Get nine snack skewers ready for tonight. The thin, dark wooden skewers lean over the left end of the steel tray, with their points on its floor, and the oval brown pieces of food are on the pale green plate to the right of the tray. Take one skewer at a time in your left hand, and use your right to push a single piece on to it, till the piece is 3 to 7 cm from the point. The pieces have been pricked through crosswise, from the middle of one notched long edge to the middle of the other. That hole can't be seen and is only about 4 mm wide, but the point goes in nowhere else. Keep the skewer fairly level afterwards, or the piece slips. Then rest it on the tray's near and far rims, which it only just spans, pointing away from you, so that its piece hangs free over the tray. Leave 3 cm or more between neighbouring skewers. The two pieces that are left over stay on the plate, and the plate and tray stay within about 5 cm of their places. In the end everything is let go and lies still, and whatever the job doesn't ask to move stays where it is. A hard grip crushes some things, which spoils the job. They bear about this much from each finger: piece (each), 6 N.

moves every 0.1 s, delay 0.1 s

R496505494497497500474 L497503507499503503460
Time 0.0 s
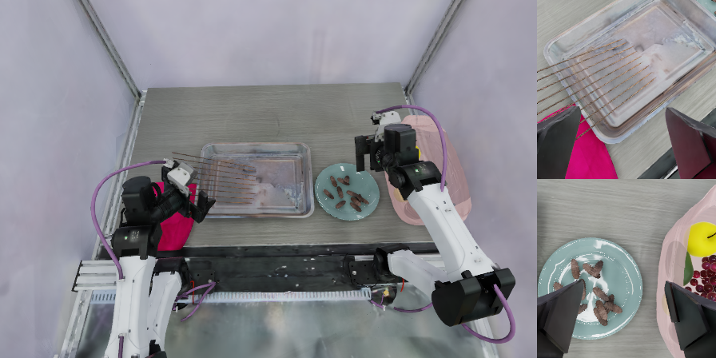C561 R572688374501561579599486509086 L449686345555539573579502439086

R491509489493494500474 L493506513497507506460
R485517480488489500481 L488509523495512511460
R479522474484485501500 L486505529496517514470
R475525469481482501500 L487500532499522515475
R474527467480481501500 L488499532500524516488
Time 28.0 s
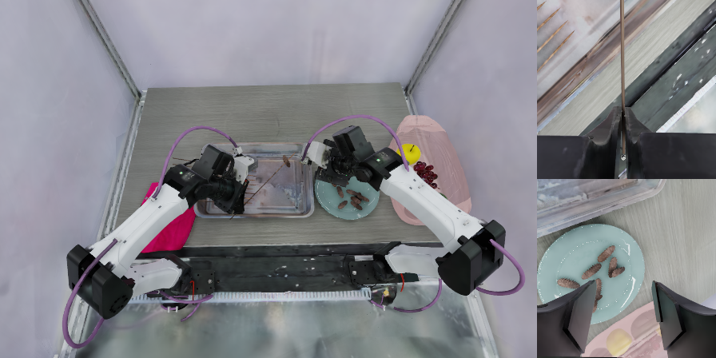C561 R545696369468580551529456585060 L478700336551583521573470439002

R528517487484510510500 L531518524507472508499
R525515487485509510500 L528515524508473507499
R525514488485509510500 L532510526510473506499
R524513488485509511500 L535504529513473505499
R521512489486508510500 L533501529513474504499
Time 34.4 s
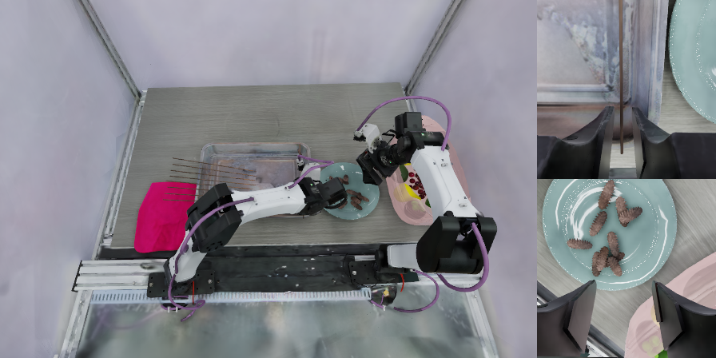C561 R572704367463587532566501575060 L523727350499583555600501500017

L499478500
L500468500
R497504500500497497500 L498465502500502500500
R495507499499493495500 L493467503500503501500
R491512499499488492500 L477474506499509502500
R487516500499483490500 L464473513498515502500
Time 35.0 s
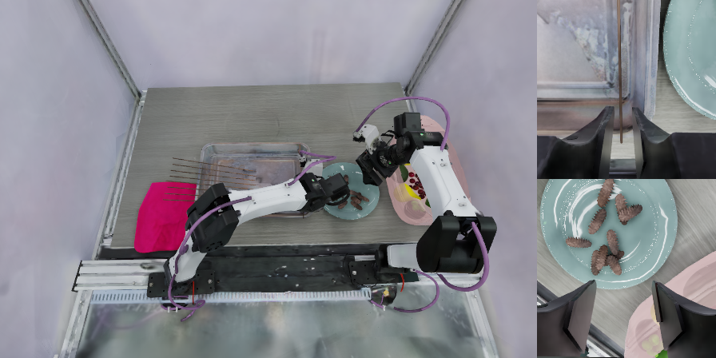C561 R572705366464588531565500576060 L523723350499584554600503498017

R490512500500485492500 L469473512499513500500
R491511502500485491500 L470474516500516499500
R492510503501485491500 L474480516501520498500
R491510503501485491500 L473488512499520500500
R490511502501483491500 L469487515499522500500
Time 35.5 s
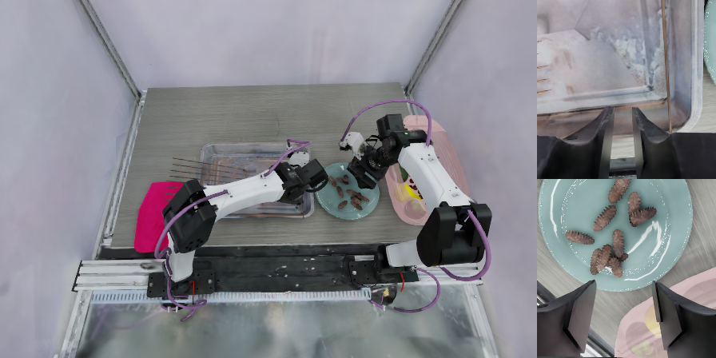C561 R568710366469593522551497586060 L508720355503587550598507483017

R491512503501483490500 L470483520500523498500
R492512502501484491500 L474484516501522498500
R490513502500483490500 L471484517501523498500
R491513501500483490500 L472484518501525498500
R491511502500484491500 L474486515500523499500
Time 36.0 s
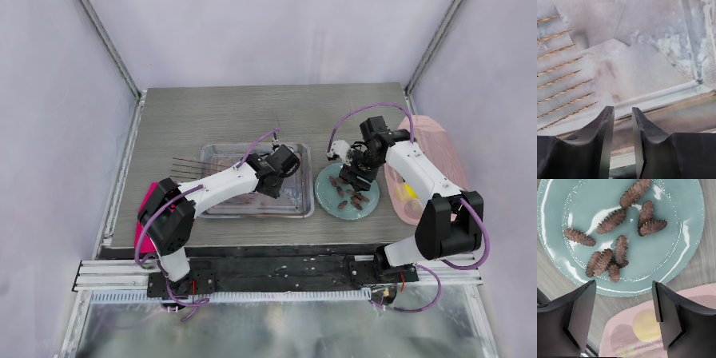C561 R565715365475596515535495594060 L494720361510589544593507463017

R491511502500484490500 L471486516500524499500
R491511502500483490500 L471486516500525499500
R491510502501484491500 L473488513500524499500
R490511502501484491500 L470487514501524499500
R491511503501483490500 L469488512500526499500
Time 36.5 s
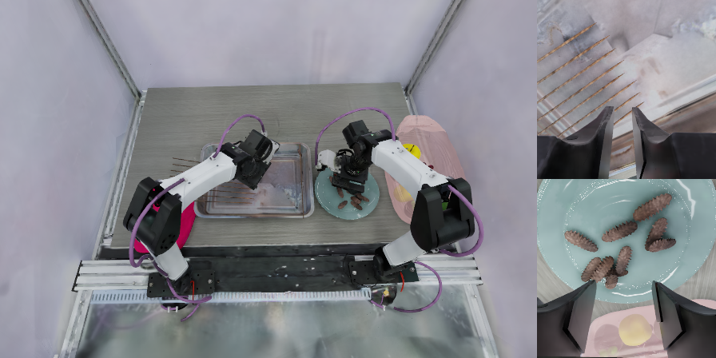C561 R561720365483598509517494598060 L480719368517591537582507443017

R491511502500484491500 L472489509500524499500
R491512501499484490500 L468489510499525500500
R491511501500483490500 L467489510498526500500
R492509502500484491500 L472488509498525500500
R492508502500486492500 L471487512499525500500
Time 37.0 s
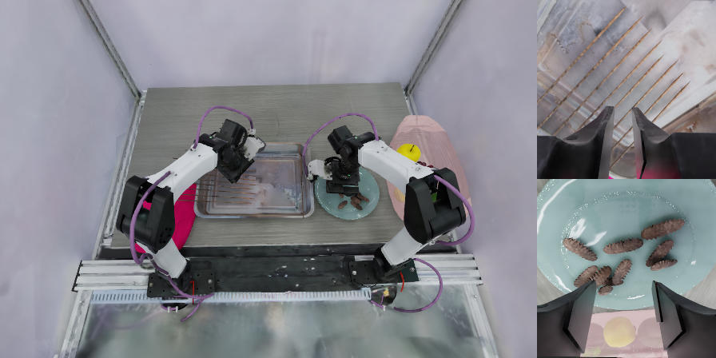C561 R558725365493600504498495600060 L465719373523593528567506426017

R494507503500487493500 L471490514498526500500
R494505503501489494500 L474494511497525500500
R495501503501491496500 L470495511496525500500
R496498503502494498500 L469495510496526500500
R497497502501496498500 L474493509497524500500
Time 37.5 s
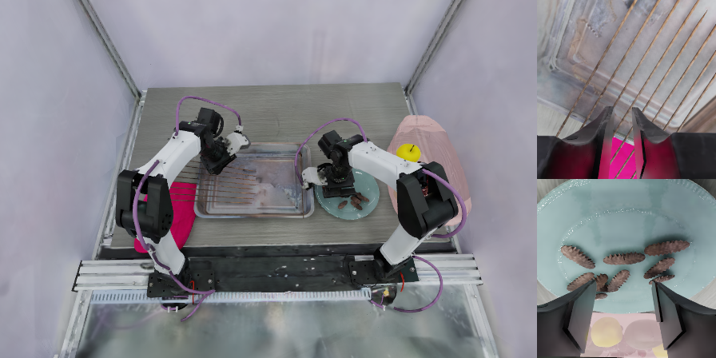C561 R556728365499600503487497599060 L451718380526594520548505412017

R497498502501497499500 L471493510497525500500
R497498501501497499500 L470494509496526500500
R497498501 L473494508496524499500
R498498502 L472495507495522499500
R499498502 L476495503495521499500
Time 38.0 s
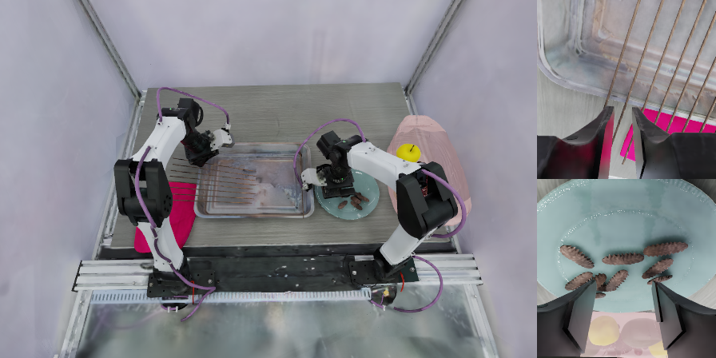C561 R556728365500600504484496599060 L437718386526596511525504403017

R499498502 L481494502495520498500
R499498501 L484494500496517498500
R499498501 L491494497496513497500
R499498501 L494493496496511497500
R499498501 L495493497496510497500
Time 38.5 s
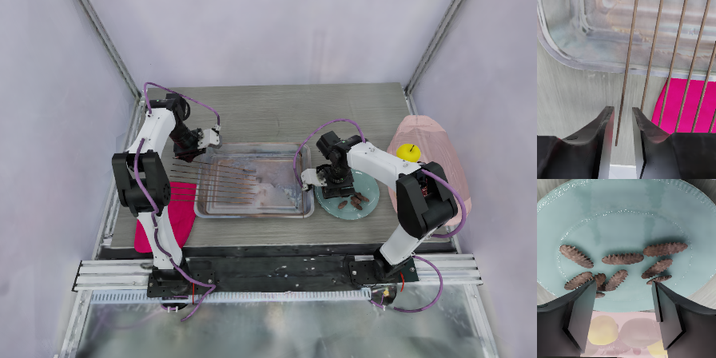C561 R556728365500600504484496599060 L428719390526597504508502400017

L495493498497508497500
L494494497496507497500
L495495496496506497500
L495494497496506497500
L495495496497506498500
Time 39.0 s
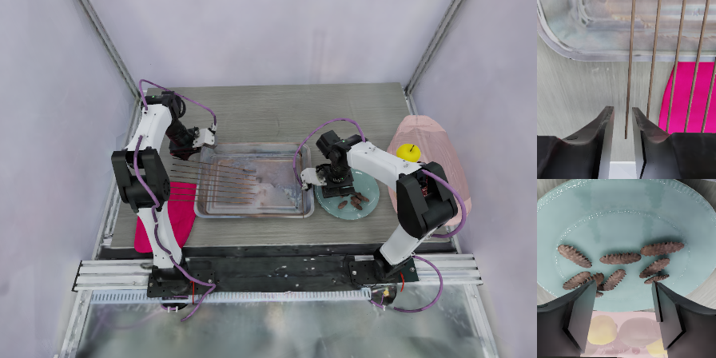C561 R555727366500600504484496599060 L425719392526597501500501400017

L498494495497505498500
L500494493497503498500
L501493494497502498500
L502494494497501498500
L502494494498501498500
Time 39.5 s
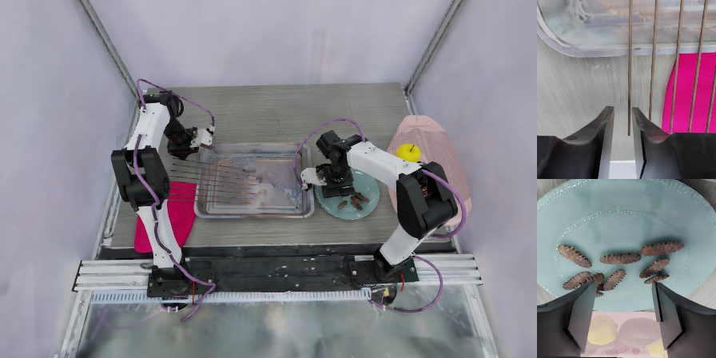C561 R555727366500600504484496599060 L423719392526597499496500400017

L502495494498501498500
L502495495498500498500
L502495497
L501496499
L502499499
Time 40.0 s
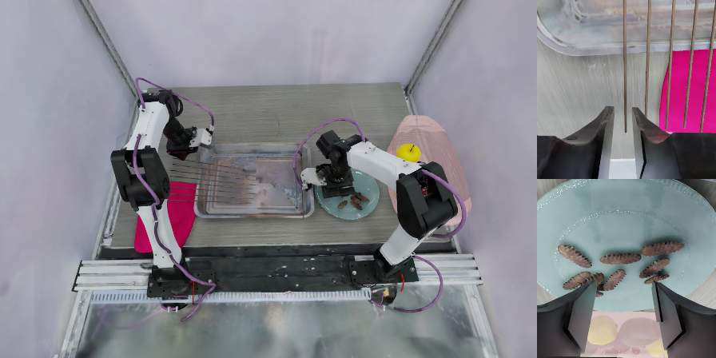C561 R555727366500600504484496599060 L423717391526597497495499400017

L502501499
L502501500
hold
hold
hold
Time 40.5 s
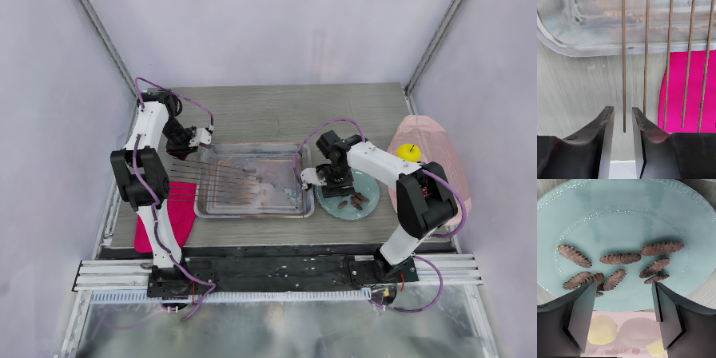C561 R555727366500600504484496599060 L424717391527596497495498400017

hold
R499506498499500500493 L498509500
R499511496499500500493 L497515500
R499513495499500500494 L496517500
R500516495 L497518501
R501519494 L497516503
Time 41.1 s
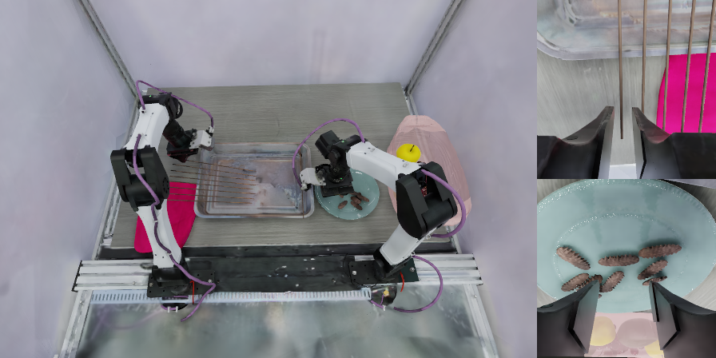C561 R555728366500600505483495598054 L423720390528596496496497400017

R502520494497501499500 L498516503
R502519494497501499500 L499515502
R503518494 L499511502
R503518493 L499508501
R503519493 L499506501
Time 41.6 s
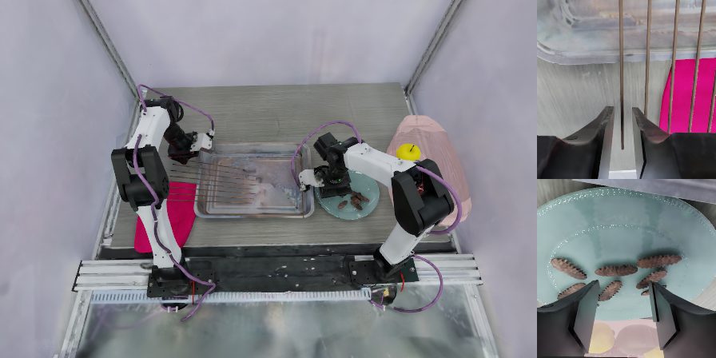C561 R554731367500600505483495598053 L423723391528596497496498400017

R503517493 L499506501
R503514493 L499506500
R504511493 L499505500
R504510492 L499505499
R504509493 L499503500
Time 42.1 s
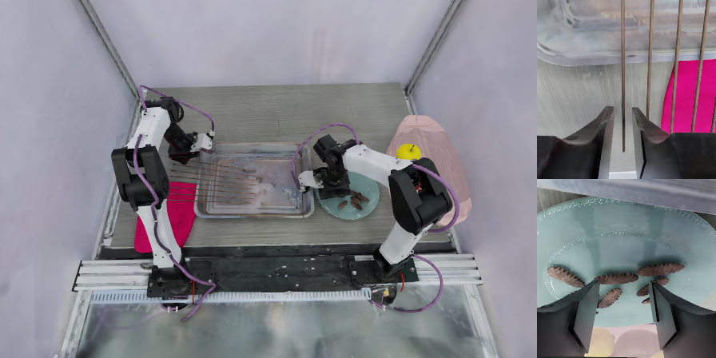C561 R554734366500600505483495598053 L423724391528596497496498400017

R502506496 L499502500
R500503498
R500501499
hold
hold
